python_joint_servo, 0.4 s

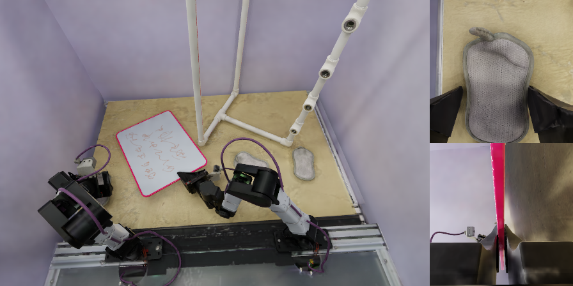R joints 65 131 49 74 33 94, 277 139 51, 84 52 -14, -12 -8 -99, 5. L joints 48 84 32 -4 29 35, 245 484 19, 68 4 -74, 7 -100 1, 89. Camera -158 10 915, 56 -2 -83, -5 -100 -2
right.servo_j([1.139, 2.294, 0.853, 1.295, 0.572, 1.639])
right.gripper.move(0.005)
left.servo_j([0.846, 1.462, 0.561, -0.074, 0.502, 0.611])
left.gripper.move(0.089)

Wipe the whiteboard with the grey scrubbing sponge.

right.servo_j([1.131, 2.251, 0.865, 1.190, 0.558, 1.661])
right.gripper.move(0.022)
left.gripper.move(0.049)
